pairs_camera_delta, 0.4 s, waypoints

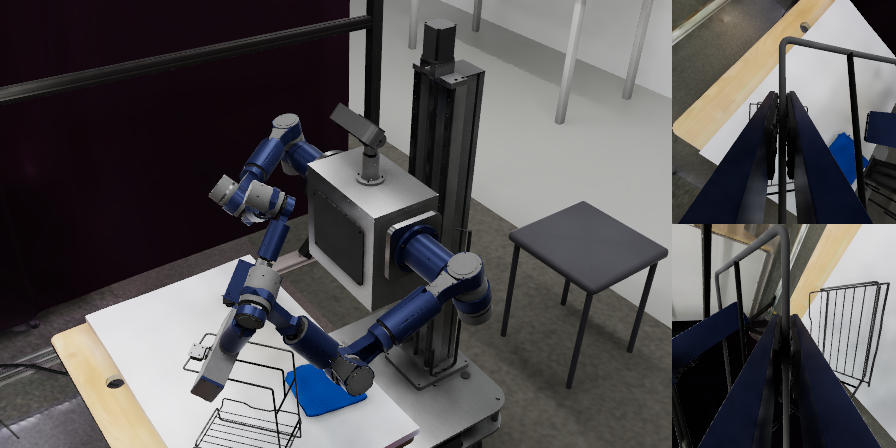R -214 248 1614, -37 92 -9, 26 20 95, 4. L -253 297 1547, -37 48 80, 30 -75 59, 4. Base. Head 0 48. Camera 1402, 0 -83 -56

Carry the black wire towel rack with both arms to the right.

R: position x=-31 y=-35 z=+51 rotation rx=+4.7 ry=-19.6 rz=-11.7 grip=-4 | L: position x=+11 y=-28 z=+46 rotation rx=-1.0 ry=-8.9 rz=-22.9 grip=-4 | base forward=+0 left=+0 turn_left=+0.0 | head pan=+0.0 tilt=-0.1
